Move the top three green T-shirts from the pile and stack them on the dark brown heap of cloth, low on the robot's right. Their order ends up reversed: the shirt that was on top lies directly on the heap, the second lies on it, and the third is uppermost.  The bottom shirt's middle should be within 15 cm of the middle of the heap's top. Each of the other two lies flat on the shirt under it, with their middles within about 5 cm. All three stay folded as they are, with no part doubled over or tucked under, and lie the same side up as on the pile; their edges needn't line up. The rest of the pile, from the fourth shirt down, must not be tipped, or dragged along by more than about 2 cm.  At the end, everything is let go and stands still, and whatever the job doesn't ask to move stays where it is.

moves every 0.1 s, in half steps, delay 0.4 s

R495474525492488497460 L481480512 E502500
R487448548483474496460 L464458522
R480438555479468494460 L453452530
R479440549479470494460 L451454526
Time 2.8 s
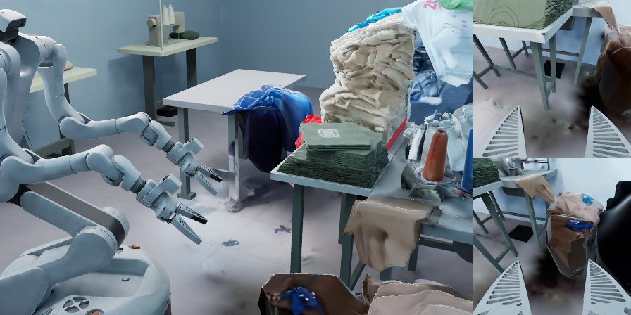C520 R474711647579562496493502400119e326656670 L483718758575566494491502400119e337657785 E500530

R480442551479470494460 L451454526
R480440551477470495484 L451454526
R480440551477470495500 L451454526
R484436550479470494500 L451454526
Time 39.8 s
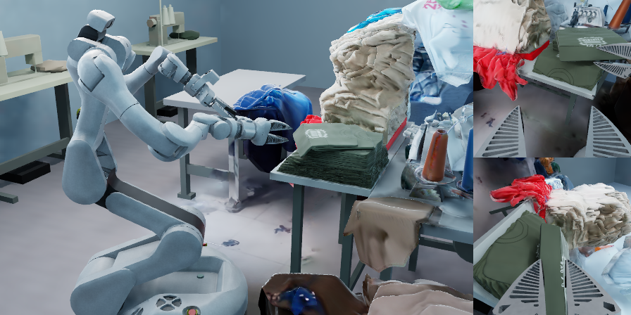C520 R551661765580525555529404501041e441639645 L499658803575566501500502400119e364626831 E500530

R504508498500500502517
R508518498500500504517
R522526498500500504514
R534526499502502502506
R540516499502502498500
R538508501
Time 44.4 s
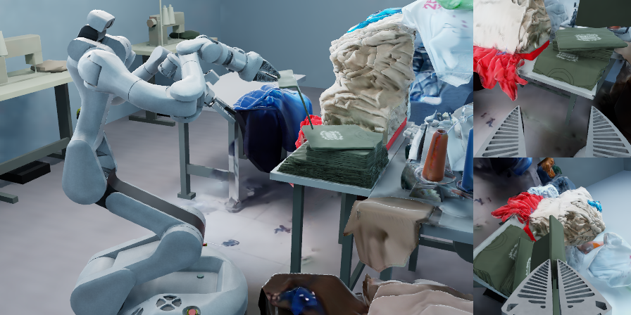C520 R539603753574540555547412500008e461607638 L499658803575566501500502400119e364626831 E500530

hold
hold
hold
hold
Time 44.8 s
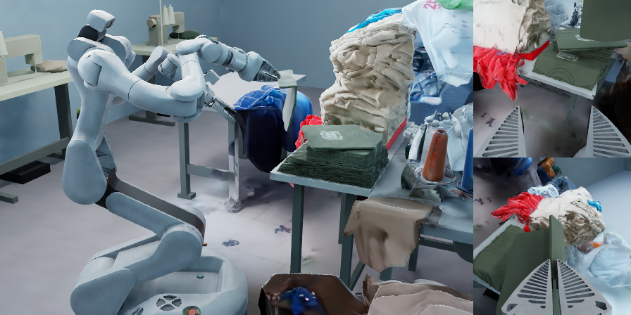C520 R539603753574539555547412500008e461607638 L499658803575566501500502400119e364626831 E500530

hold
hold
hold
hold
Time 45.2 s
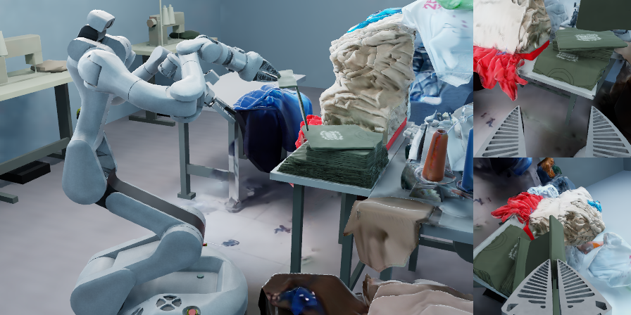C520 R539603753574539555547412500008e461607638 L499658803575566501500502400119e364626831 E500530

hold
hold
hold
hold
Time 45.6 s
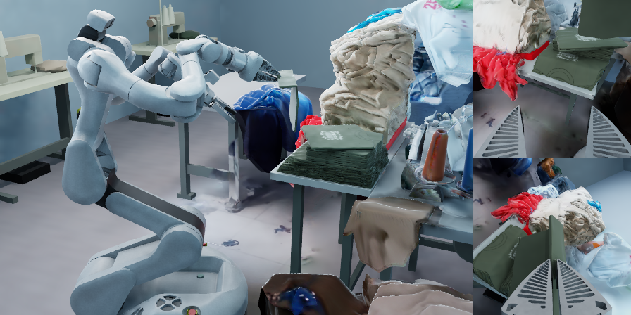C520 R539603753574539555547412500008e461607638 L499658803575566501500502400119e364626831 E500530

hold
hold
hold
hold
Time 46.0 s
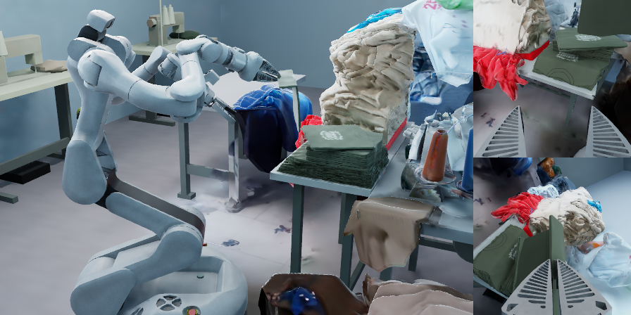C520 R539603753574539555547412500008e461607638 L499658803575566501500502400119e364626831 E500530

hold
hold
hold
hold
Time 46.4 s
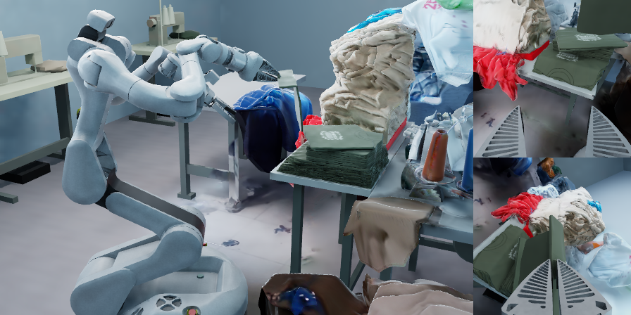C520 R539603753574539555547412500008e461607638 L499658803575566501500502400119e364626831 E500530

hold
hold
hold
hold
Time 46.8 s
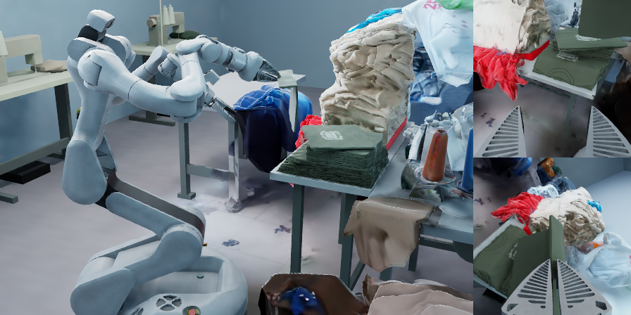C520 R539603753574539555547412500008e461607638 L499658803575566501500502400119e364626831 E500530

hold
hold
hold
hold
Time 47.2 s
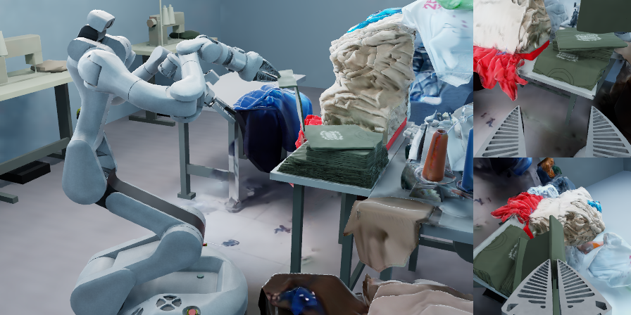C520 R539603753574539555547412500008e461607638 L499658803575566501500502400119e364626831 E500530

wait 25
R508500494e498498496
R534502473498504500493e496498488
R571504441496510504493e494496480
R604508404496516506493e490494470
R628508368496520508493e485492460
R637514334496522512493e481490452
R641512298496524512493e477488446
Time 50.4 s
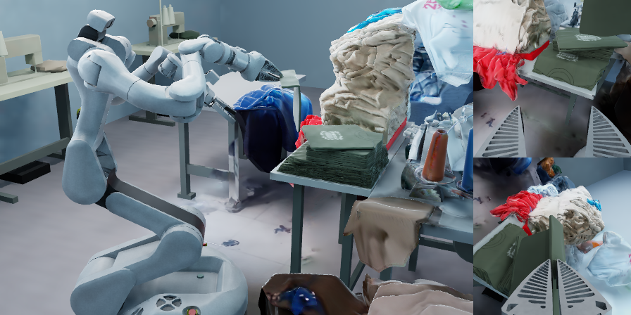C520 R543603750574540554547412500008e461607636 L499658803575566501500502400119e364626831 E500530

R632512264498526512493e473488442
R614510238500526514493e469486440
R590508221502526514493e465482443
R561502213504526512493e463480443
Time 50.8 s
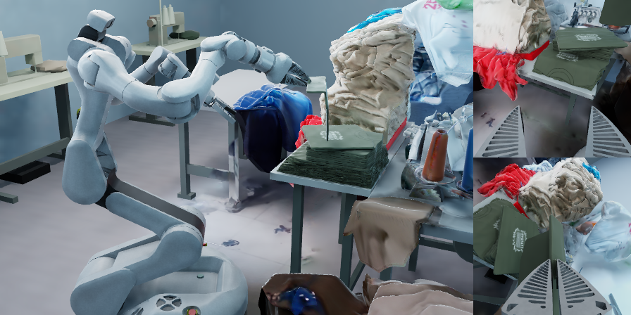C520 R568602723578545543552415495008e458605628 L499658803575566501500502400119e364626831 E500530

R534498217504524510493e461480447
R508494232504522508493e461480451
R486492256506520506493e463482457
R473490286506516502493e465484463
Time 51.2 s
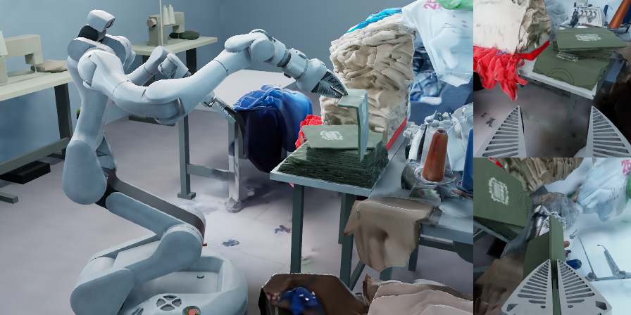C520 R589601672580551530557419485008e452601617 L499658803575566501500502400119e364626831 E500530

R467492326506514502493e470486468
R468498374504510502493e478488478
R479496424502506500493e486492486
R489502468e494498494
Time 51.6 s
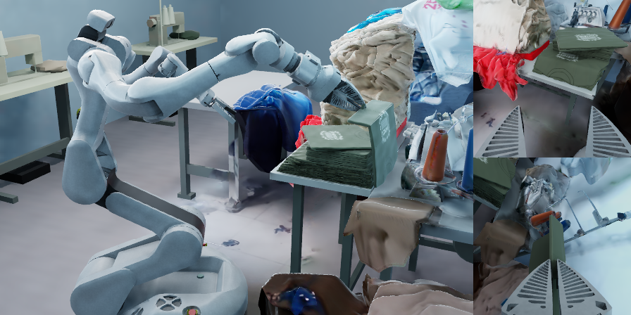C520 R590598622582553521557422474008e446597608 L499658803575566501500502400119e364626831 E500530

R496506492
R498506500
R500504500
hold
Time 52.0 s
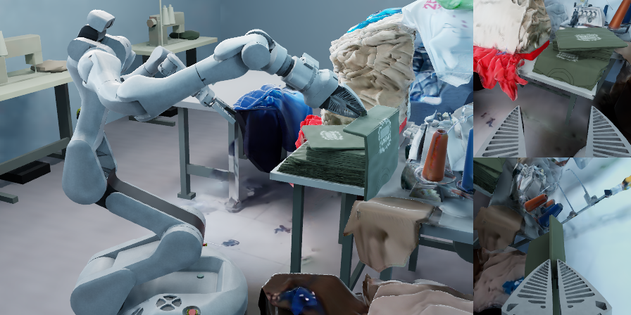C520 R585596600583553517555423469008e441595604 L499658803575566501500502400119e364626830 E500530

R504522498e500506502
R518572494e498526506
R530646490498500502493e494554512
R528716492e484578516
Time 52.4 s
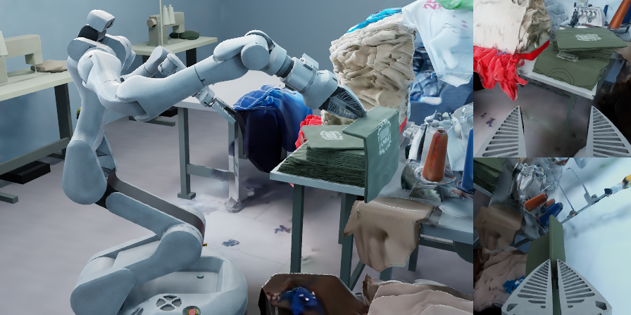C520 R585597600583553517556423469008e441597604 L499658803575566501500502400119e364626830 E500530

R510766494e472594518
R482786498e460600521
R456784503e452596521
R436756509e448584519
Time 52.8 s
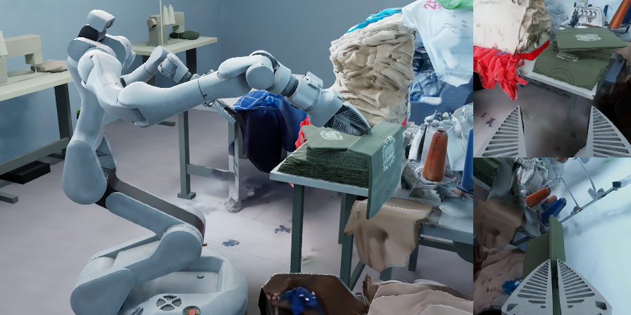C520 R590613598584552517554422469008e440602606 L499658803575566501500502400119e364626830 E500530

R432702507502500504493e454566517
R448632507e468542511
R472562502e486518506
R490520502
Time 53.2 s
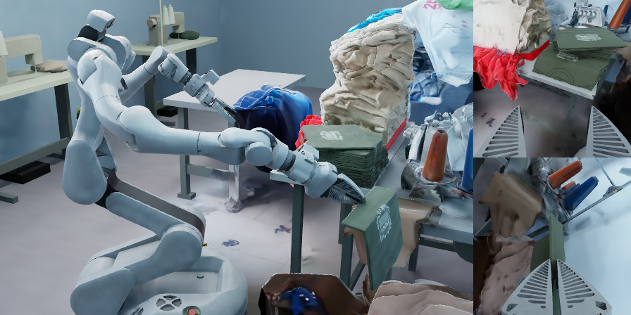C520 R587663597584552516554422470008e433619609 L499658803575566501500502400119e364626830 E500530

R498506500
hold
hold
hold
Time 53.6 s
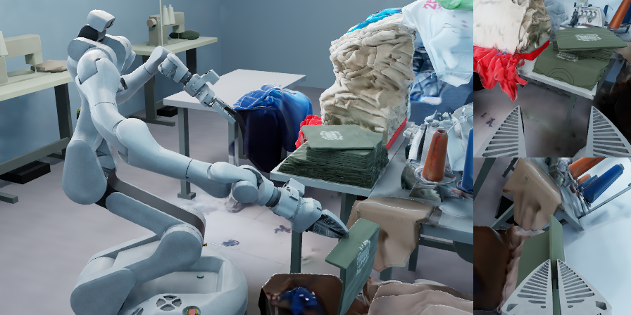C520 R579685598583553517555423469008e428627611 L499658803575566501500502400119e364626830 E500530

hold
hold
hold
hold
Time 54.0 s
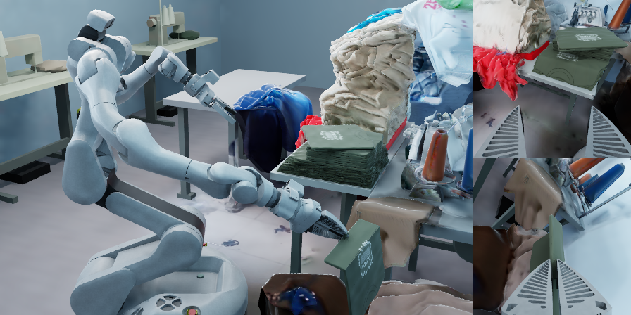C520 R579685598583553517556423469008e428627611 L499658803575566501500502400119e364626830 E500530

hold
hold
hold
hold
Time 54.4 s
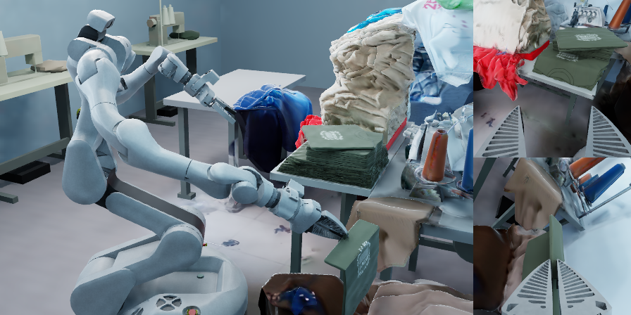C520 R579685598583553517556423469008e428627611 L499658803575566501500502400119e364626830 E500530

hold
hold
hold
hold
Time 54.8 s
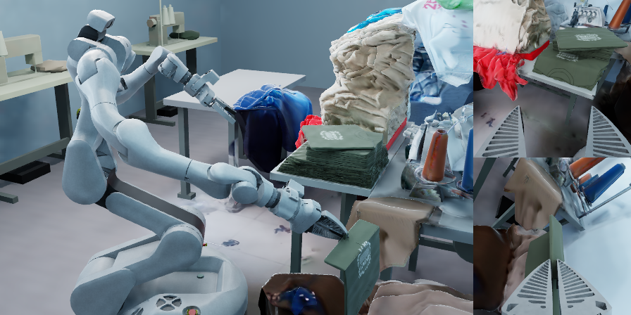C520 R579685598583553517556423469008e428627611 L499658803575566501500502400119e364626830 E500530

hold
hold
hold
hold
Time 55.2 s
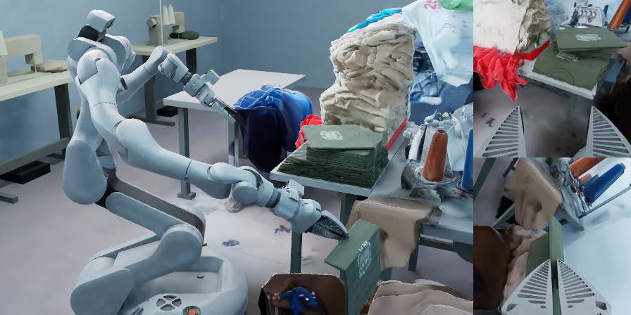C520 R579685598583553517556423469008e428627611 L499658803575566501500502400119e364626830 E500530

hold
hold
hold
hold
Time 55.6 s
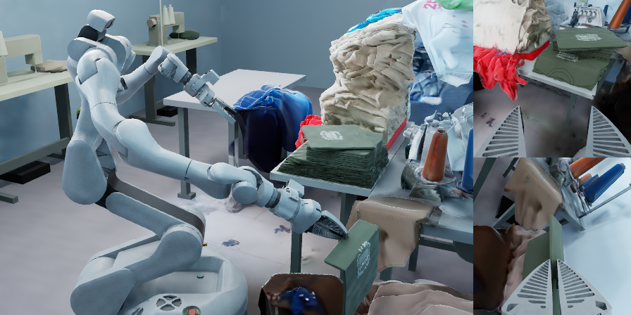C520 R579685598583553517556423469008e428627611 L499658803575566501500502400119e364626830 E500530

hold
hold
hold
hold
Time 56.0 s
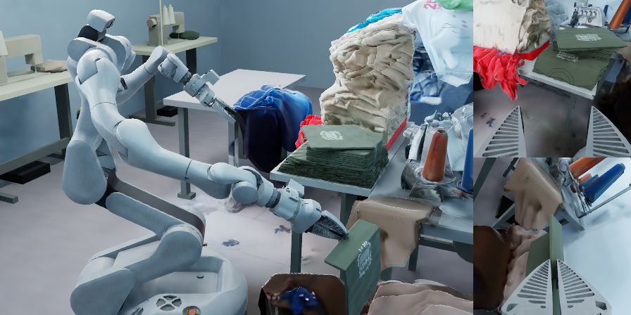C520 R579685598583553517556423469008e428627611 L499658803575566501500502400119e364626830 E500530

hold
hold
hold
hold
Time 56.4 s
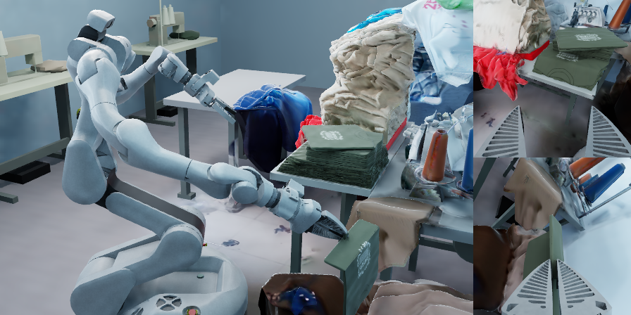C520 R579685598583553517556423469008e428627611 L499658803575566501500502400119e364626830 E500530

hold
hold
hold
hold
